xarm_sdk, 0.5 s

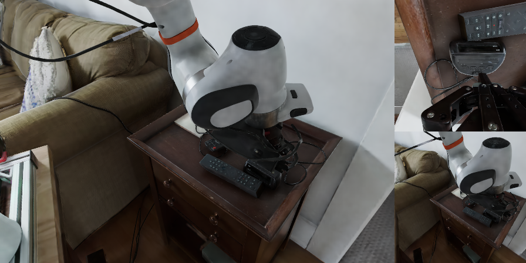R 617 -42 86, 31 10 -94, -30 95 0, 0. Camera 272 -370 539, 33 69 -64, 89 -45 -4
arm.set_servo_cartesian([616.9, -42.1, 86.2, 179.8, 19.1, -162.6])
arm.set_gripper_position(0)

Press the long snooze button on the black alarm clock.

arm.set_servo_cartesian([615.4, -42.1, 60.3, 179.8, 19.1, -162.7])
